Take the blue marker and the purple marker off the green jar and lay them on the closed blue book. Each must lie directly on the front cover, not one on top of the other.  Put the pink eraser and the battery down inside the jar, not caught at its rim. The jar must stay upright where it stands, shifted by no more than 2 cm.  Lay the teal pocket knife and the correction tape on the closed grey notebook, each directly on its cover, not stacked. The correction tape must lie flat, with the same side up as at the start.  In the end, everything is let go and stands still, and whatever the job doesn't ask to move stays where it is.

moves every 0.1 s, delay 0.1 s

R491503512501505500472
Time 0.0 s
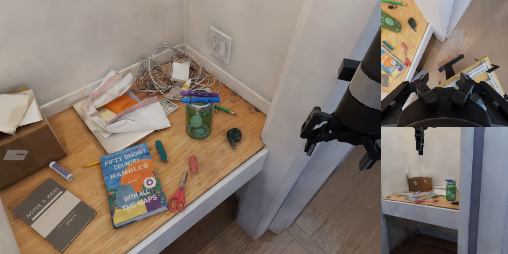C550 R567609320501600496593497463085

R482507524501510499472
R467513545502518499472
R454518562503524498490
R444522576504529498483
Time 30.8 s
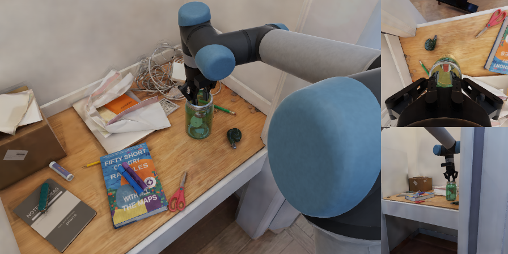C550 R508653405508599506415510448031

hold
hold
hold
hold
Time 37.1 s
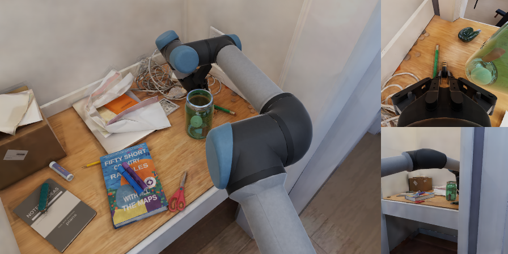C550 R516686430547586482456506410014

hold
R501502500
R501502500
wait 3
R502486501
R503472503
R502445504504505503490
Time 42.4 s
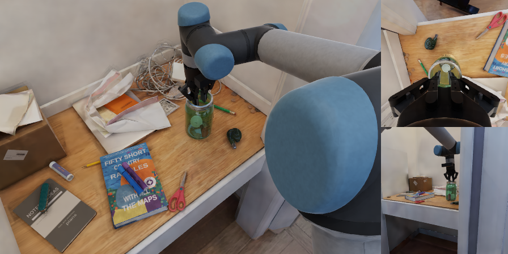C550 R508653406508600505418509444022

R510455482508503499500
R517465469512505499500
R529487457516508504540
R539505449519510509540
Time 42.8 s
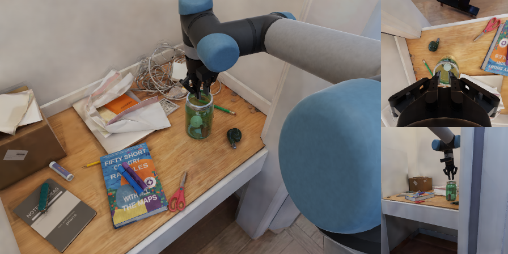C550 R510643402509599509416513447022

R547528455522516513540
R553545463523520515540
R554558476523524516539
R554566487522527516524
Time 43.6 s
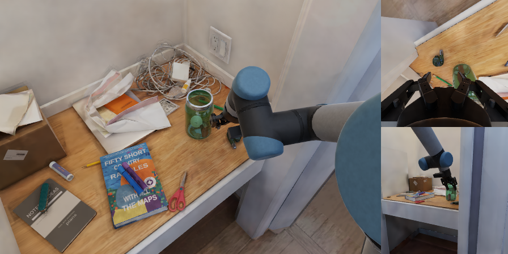C550 R533665390498591541402506481072

R523532502508512507500
R514520501505508505500
R508511500503504502500
R504505500
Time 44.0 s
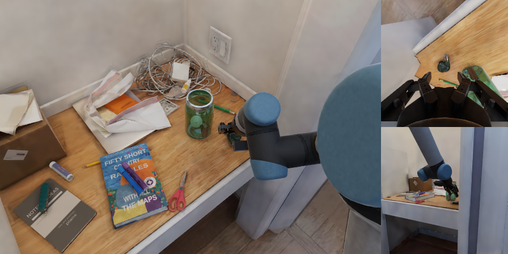C550 R539674391498587549400501493071

R502502500
hold
hold
hold
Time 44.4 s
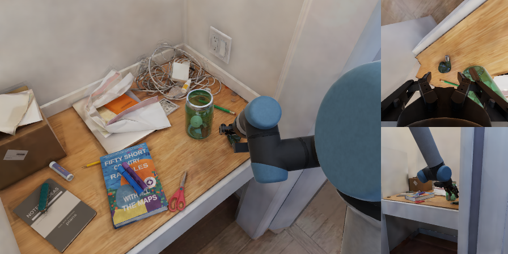C550 R539675391498587550400501494071

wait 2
R500510505500505500500
R500521510500510500500
R499529515500509500500
R499534519500508501500
R498530518500504501500
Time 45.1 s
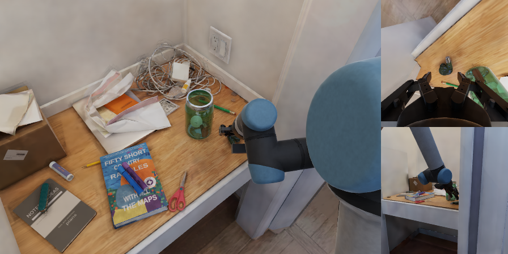C550 R540679392501587550400501500071

R498526516
R498520513
R498515511
R499509509
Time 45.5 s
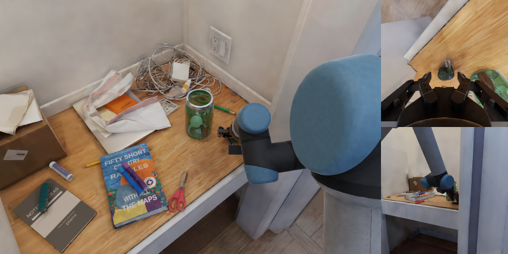C550 R540686396502587549400500503071

R499505507
R499502505
R499500504
R499499503
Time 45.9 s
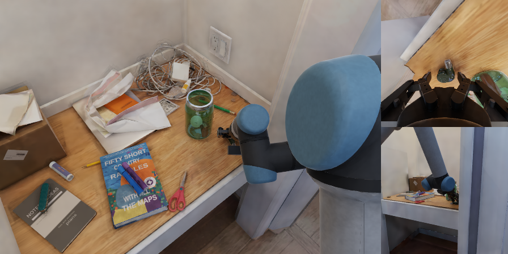C550 R540688397502587549400500503071

R499499502
R499499502501500500460
R499499501500500500460
R500499500500500500460
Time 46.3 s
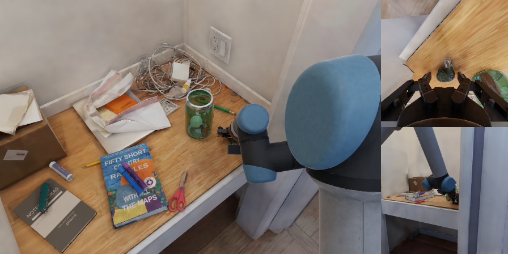C550 R540688398501587550400500503071

hold
R500500499500500500460
R500500499500500500460
R500500499500500500460
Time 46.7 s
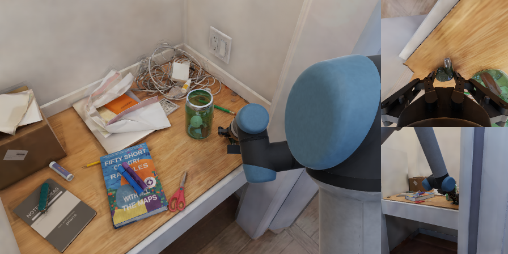C550 R540688398501587550400500503051

R500500499500500500460
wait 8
R499486499
R498473498
R486465487500498499490
R474461476500496499490
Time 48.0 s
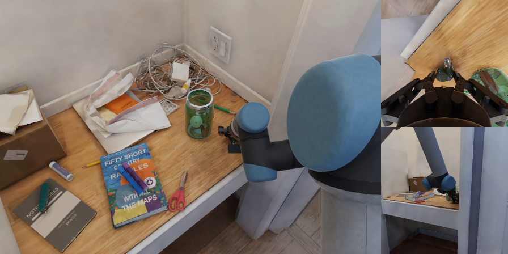C550 R540686397501587550400500503051

R452465461500493499490
R435471450500492500490
R419478444500491500490
R409483442500491500490
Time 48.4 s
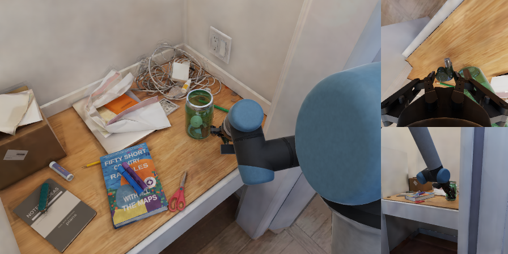C550 R530677389500587550400501498051

R403486442500491500490
R400488442500491500490
R398489443500491500490
R397488445500492500490
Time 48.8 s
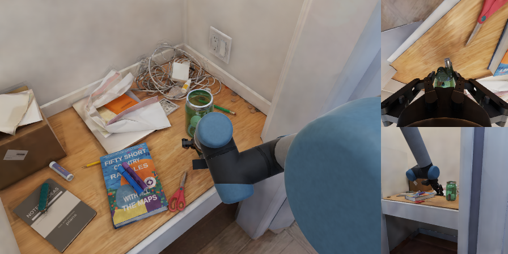C550 R507674375496587549400501491051

R396489445500492500490
R396489446500492500490
R396492445501492500490
R396495445501492500490
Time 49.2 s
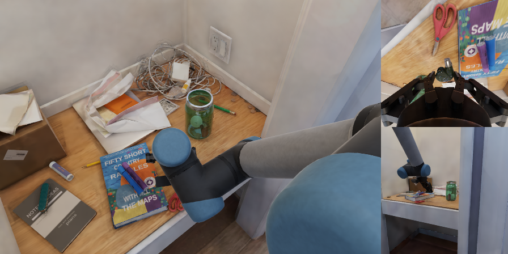C550 R483672362493587549401501484051

R395498445501492500490
R395501445501491500490
R395504445501491500490
R395508445501491500490
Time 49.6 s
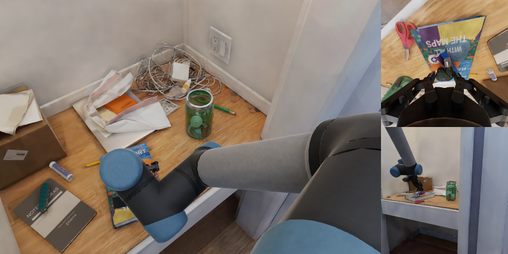C550 R458671349489587549403501477051

R397511445500492500490
R399514446500492500490
R408518451500493500490
R416521455500493500490
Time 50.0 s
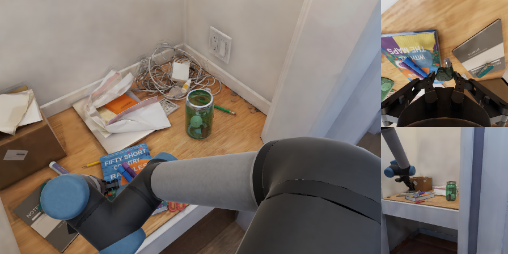C550 R433673336486587548405501470051

R433526464500495500490
R447530472499496500490
R465530481
R478528489
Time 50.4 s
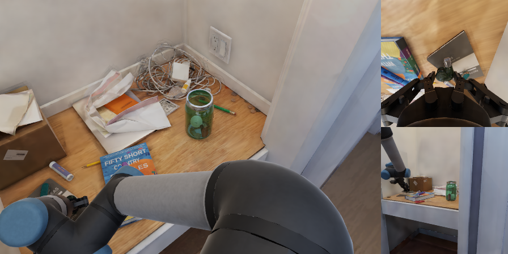C550 R416678327483587547406501466051

R488524494
R493520497
R495514499
R496509500
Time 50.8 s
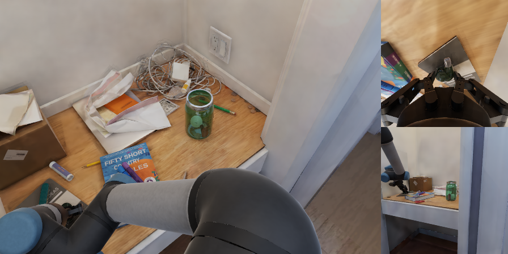C550 R413684325483587546406501465051

R497505500
R497503500
R497502500501500501515
R498502500501500501515
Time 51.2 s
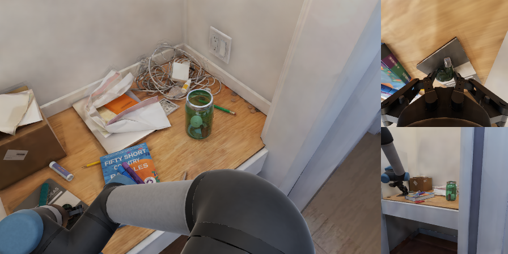C550 R412686325483587546406501465051

R498502500500500500516
R499501500500500500516
R500501499500500500515
hold
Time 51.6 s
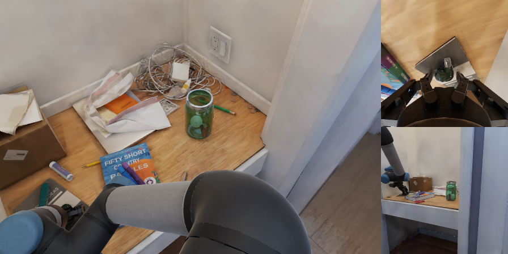C550 R412686325483587547406500465066

hold
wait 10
R500483501
R500466501
R507448502
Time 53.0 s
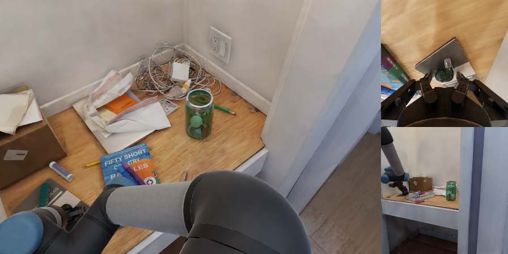C550 R412685325483587547406500465066

R515436503
R522437504500500500519
R527443505500500499519
R523459504500500499519
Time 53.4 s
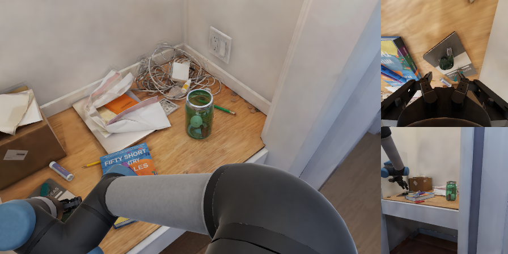C550 R414672325482586547406500465066

R516474503500500499519
R510486502499500500508
R506493502
R503497502
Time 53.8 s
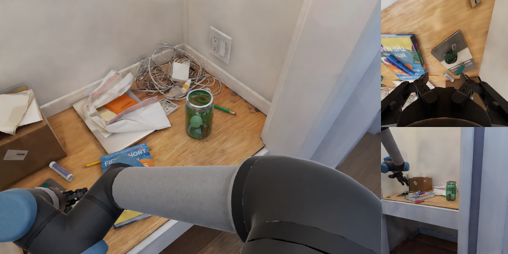C550 R418664326483587547406500465085

R502498502
R501499502
hold
hold
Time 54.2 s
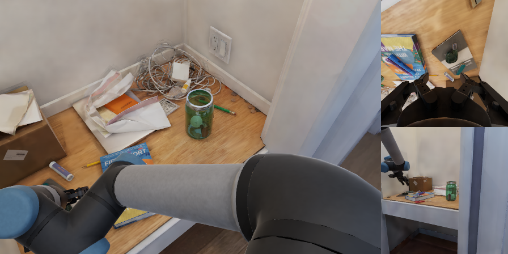C550 R419663326483587546406500465085

hold
hold
hold
hold
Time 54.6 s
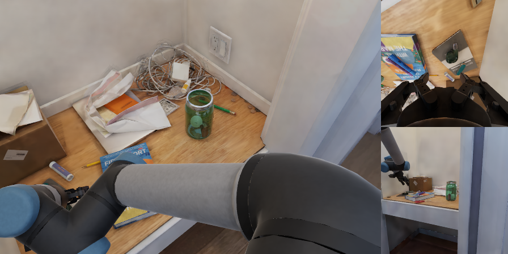C550 R419663326483587546406500465085

hold
hold
hold
hold
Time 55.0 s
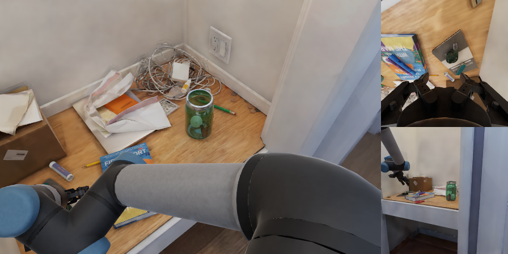C550 R419663326483587546406500465085

hold
hold
hold
hold
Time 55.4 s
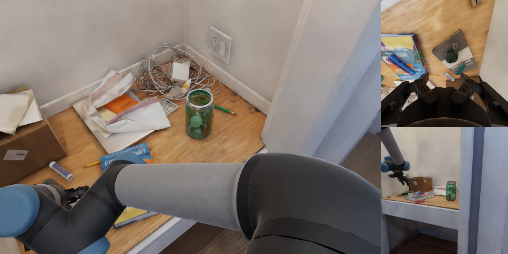C550 R419663327483587546406500465085

done
